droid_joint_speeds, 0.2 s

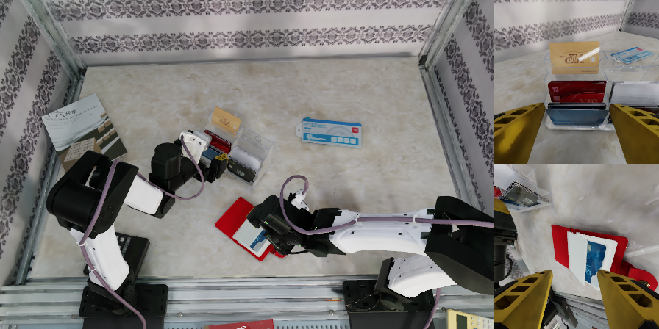R joints 65 79 32 -7 8 102, 159 -22 59, 38 47 -80, -50 -62 -60, 60. L joints -23 106 29 55 11 5, 381 115 67, 77 -51 -38, -56 -83 -3, 84. Camera -159 -12 942, 49 2 -87, -1 -100 -4

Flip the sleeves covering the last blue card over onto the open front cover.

[0.01, 0.01, 0.00, 0.00, 0.01, 0.01, 0.35, 0.00, 0.00, 0.00, 0.00, 0.00, 0.00, 0.13]
